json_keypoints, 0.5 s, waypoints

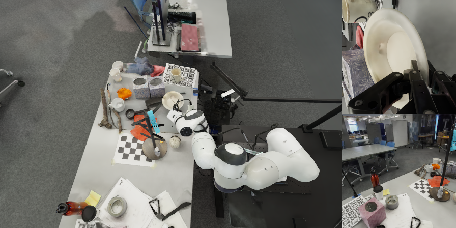R 538 -396 83, 20 -77 -61, -16 59 -79, 13. Camera 538 254 1244, 2 -46 -89, -100 -4 0
{"arm": {"points": [514.1, -304.1, 156.0, 541.0, -406.1, 96.4, 535.7, -386.5, 69.9]}}

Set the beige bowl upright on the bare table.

{"arm": {"points": [503.4, -275.0, 204.7, 521.9, -368.9, 130.4, 517.6, -345.6, 107.3]}}
